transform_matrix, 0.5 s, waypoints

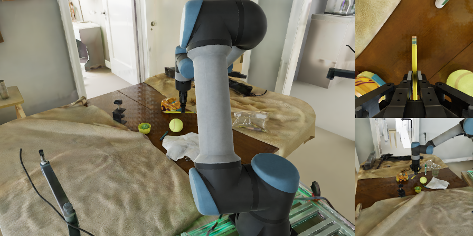R 658 -89 70, -1 0 -100, -88 47 1, 7. Camera -331 437 652, 78 -39 -49, -45 -89 0
matrix: -0.472 -0.881 -0.006 0.658 -0.881 0.472 0.001 -0.089 0.002 0.005 -1.000 0.070; gripper: 0.007

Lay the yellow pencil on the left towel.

matrix: -0.345 -0.939 -0.004 0.594 -0.939 0.345 0.000 0.084 0.002 0.004 -1.000 0.127; gripper: 0.000
